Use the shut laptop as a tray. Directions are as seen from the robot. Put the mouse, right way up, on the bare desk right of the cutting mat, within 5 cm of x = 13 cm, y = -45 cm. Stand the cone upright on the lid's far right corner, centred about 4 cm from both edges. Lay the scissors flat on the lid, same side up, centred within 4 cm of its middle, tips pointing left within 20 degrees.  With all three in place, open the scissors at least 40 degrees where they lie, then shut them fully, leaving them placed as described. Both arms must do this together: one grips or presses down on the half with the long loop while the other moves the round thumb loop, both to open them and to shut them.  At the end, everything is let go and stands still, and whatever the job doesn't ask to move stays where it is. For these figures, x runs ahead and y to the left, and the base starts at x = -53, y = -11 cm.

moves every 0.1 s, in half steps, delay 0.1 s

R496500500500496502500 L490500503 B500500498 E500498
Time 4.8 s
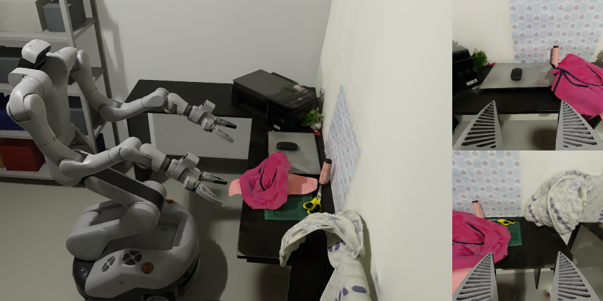C534 R502772579589544487486499401119e348750610 L513775698588546491490500401119e358751725 E500527

R490500501498494504500 L481502506500502502500
R480496500497488506491 L455508515501504506495
R472494503497480510491 L438510523501504508495
R468496499495478513485 L430512524501504510490
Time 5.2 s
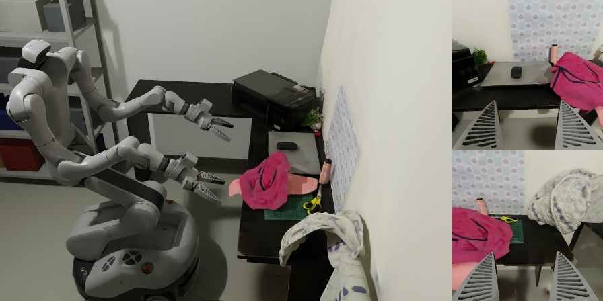C534 R499771580588547492493497400112e348750605 L507775700587547490488500401115e355752727 E500527

R470494497493478511489 L428512522501506510492
R472492499493480511500 L430512524501506508500
R470494497495480511490 L430512524503504508493
R470492497495478511490 L428512524503504510493
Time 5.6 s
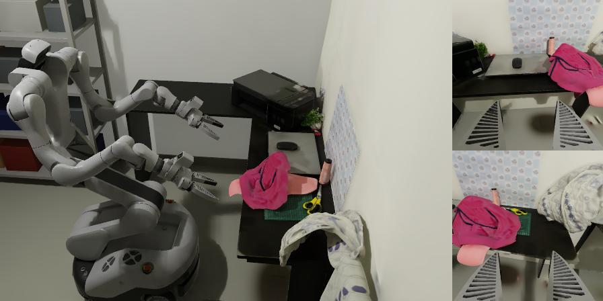C534 R493771581584554504509494401096e348749593 L493776704584553487485500401103e347754733 E500527

R469494495493480511500 L430512522501506510500
R471492495493480511490 L430512524501506510493
R470492497495478511489 L428512522501504510493
R471492493495480511495 L432510521503504508500
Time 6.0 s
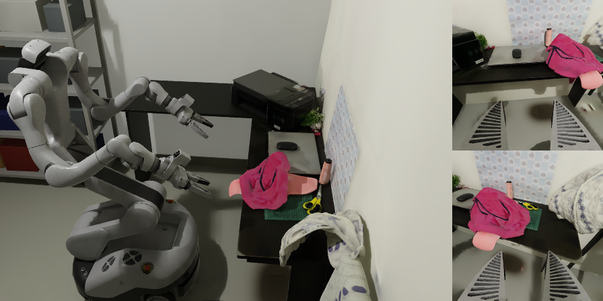C534 R486769582578560516525493404080e348745579 L479778709580558484481500402092e340755739 E500527

R463494492493478513490 L432512519503506508496
R457492495492472517489 L428514526503504510495
R455490489492470517485 L445512528505502510500e474452595
R460482482492470515490 L457506527505502508500e482460572
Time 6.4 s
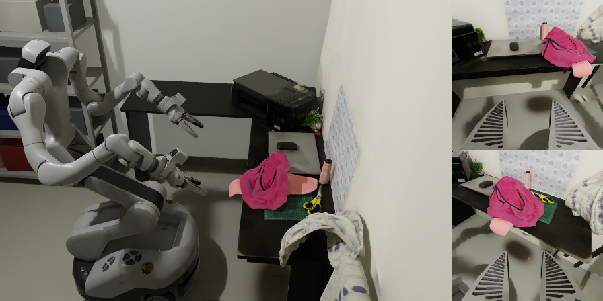C534 R478769583567569528544493411063e349737566 L467780710577561481477498403086e332752750 E500527

R460484486491470513485 L478504522504500504500e489474543
R462480486491472513489 L495502511
R479484488495484507500 L498502504
R487480487496486504490e505456469 L498502502
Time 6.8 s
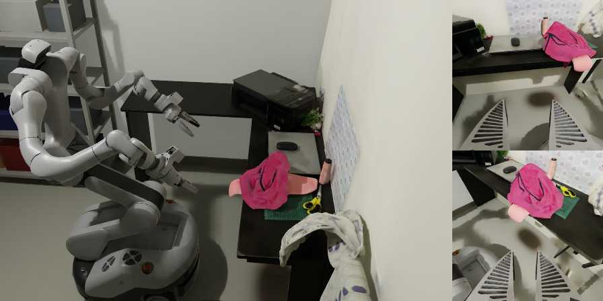C534 R469767582552577536562494422044e350726554 L463780713575563482477499403086e330747759 E500527

R474490499497482510490e505452469 Le501480526
R480482486495484507500 Le503476532
R493482491496490502500 L501502508
R491490495498492502493
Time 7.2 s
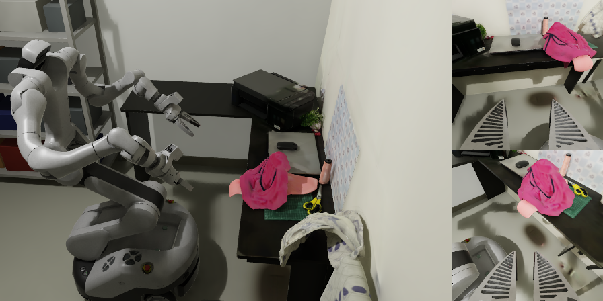C534 R464766582543581540571497430034e351718549 L463780714575563482477500403086e330744762 E500527

R489494495498490504493e502470484 Le503476528
R489496495496490504500e502464482 Le504468536
R495482490496492502500 L501502508
R497486494
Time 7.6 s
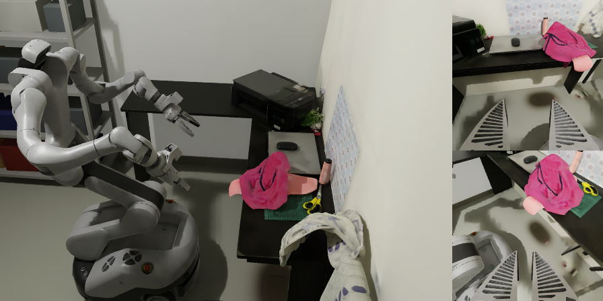C534 R461766583537583542576499435027e352714547 L463780714575563482477500403086e330742765 E500527

R495492494498496500500 Le505470530
R491498495498494502500 Le506462538
R496500496e501478490 L501500508
R502498496e499480490
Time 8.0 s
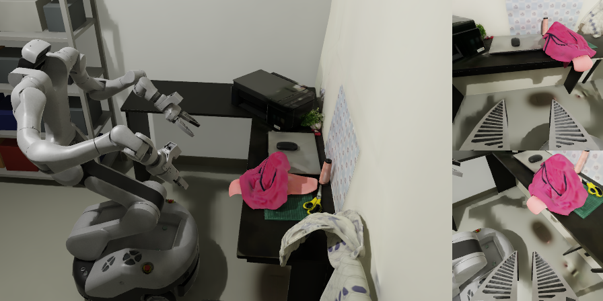C534 R459765583534584543579500438027e352712546 L463780714575563482477500403086e330738769 E500527

R505488491
R504494496
hold
hold
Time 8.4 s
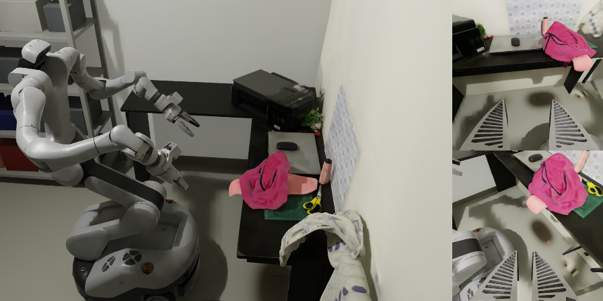C534 R459764582534584543579499438027e352710545 L463780714575563482477500403086e330738769 E500527

hold
hold
B505500501
B510499502
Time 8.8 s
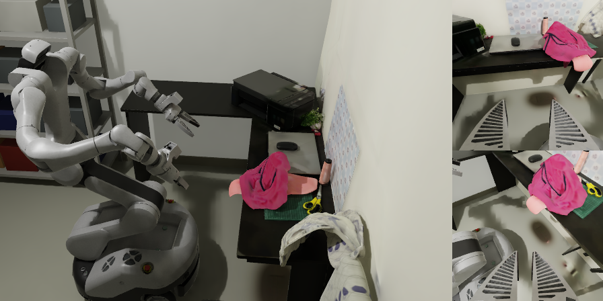C534 R460764582534584543579499438027e352709545 L463780714575563482477499403086e331737770 E500527

B515498503
B519498503
B520497503
B521497502
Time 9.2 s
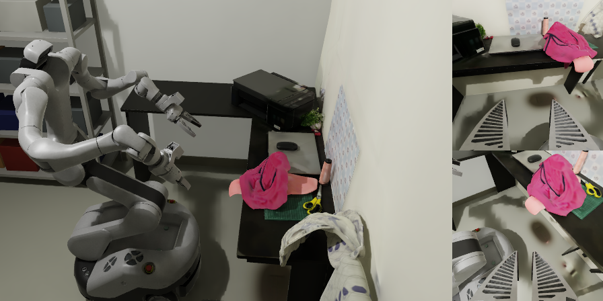C534 R462764581534584543579499438027e355709545 L465780713575563482477499403086e333737769 E500527

B521496503
B521496503
B522496503
B522496503
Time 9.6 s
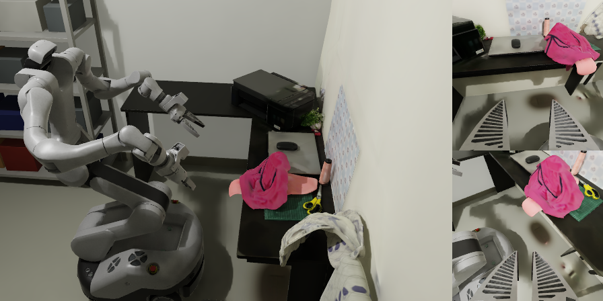C534 R467764581534584543579499439027e360709544 L470780713575563482478499403086e337737768 E500527

B522496504
B522496504
B521495503
B521495503
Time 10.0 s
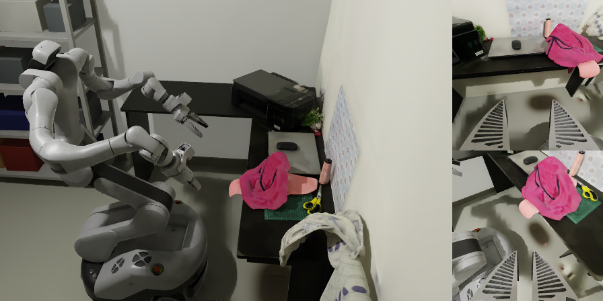C534 R473764580534584543579499439027e366709543 L474780712575563483478499402086e341737767 E500527

B521495504
B521496504
B521496504
B521496503
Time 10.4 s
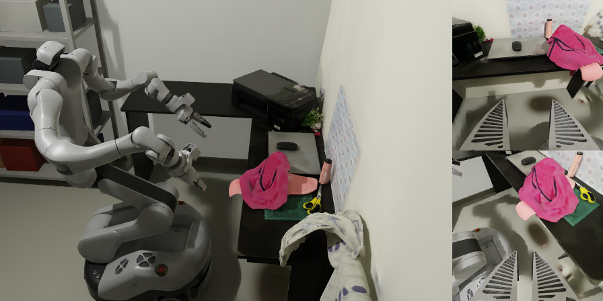C534 R478764580534584543580499440027e371709541 L479780712576563483479499402086e345737765 E500527

B522496503
B522496503
B522496504
B522495504
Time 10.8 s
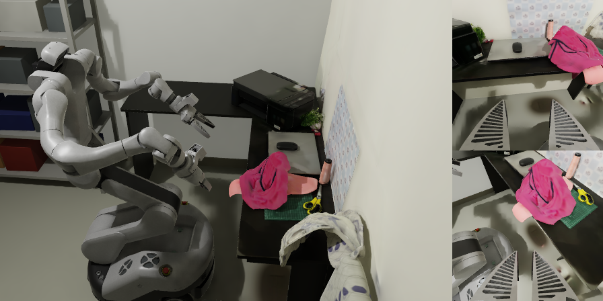C534 R483764579533584544580499440027e377709540 L483780711576563484479499402086e350737764 E500527

B521495504
B521495503
B521496503
B521496503
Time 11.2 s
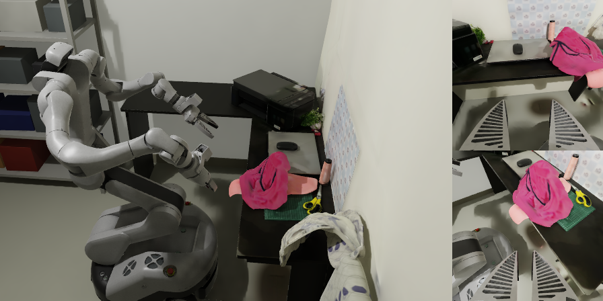C534 R489764579533584544581499441027e382709539 L488780711576563484480499402086e354737763 E500527

B521496504
B522496504
B522496504
B522496503
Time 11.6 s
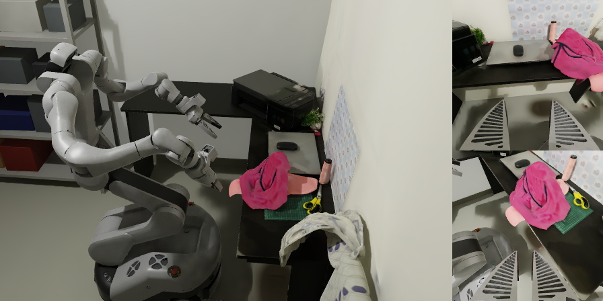C534 R494764578533584544581499441027e388709538 L492780710576563485481499402086e358737762 E500527

B522495503
B521495503
B521495504
B521496504
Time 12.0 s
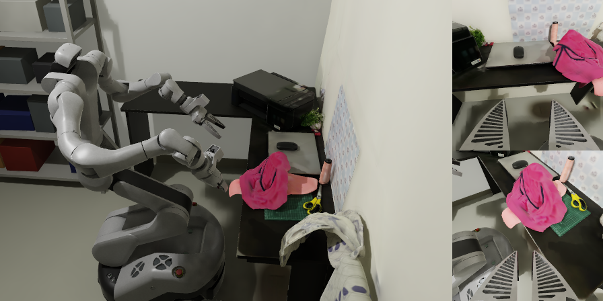C534 R499764578532584544581499442027e393709537 L497780710576563485481499402086e362737760 E500527

B521496504
B521496503
B521496503
B521495503
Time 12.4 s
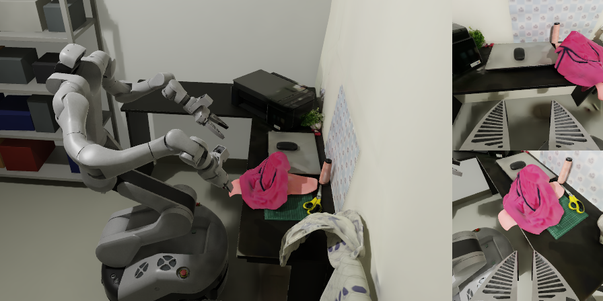C534 R505764578532584544582499442027e399709536 L501780709576563486482499402086e366737759 E500527

B522495503
B522495504
B522496504
B522496504
